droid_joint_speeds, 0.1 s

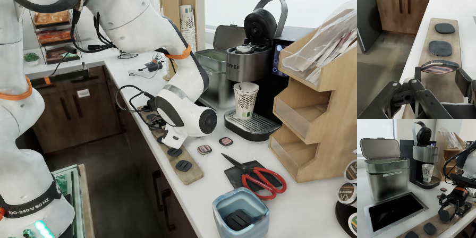R joints -29 23 28 -136 64 116 27, 419 207 36, -16 90 -40, 99 17 -1, 48. Camera 206 -551 478, 32 81 -49, 91 -42 -9

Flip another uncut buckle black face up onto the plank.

[0.00, -0.04, 0.02, -0.01, 0.08, 0.02, 0.03, 0.29]
